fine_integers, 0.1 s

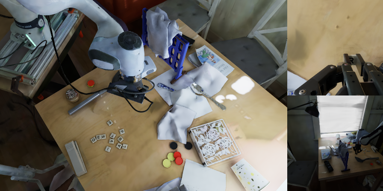R 569 -178 42, -1 1 -100, -100 4 1, 18. Camera 727 -548 820, -13 43 -89, 96 29 0
56869,-17803,4235,21736,-22627,-169,1760

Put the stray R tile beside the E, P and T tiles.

55130,-22838,4474,18562,-25327,-19,45
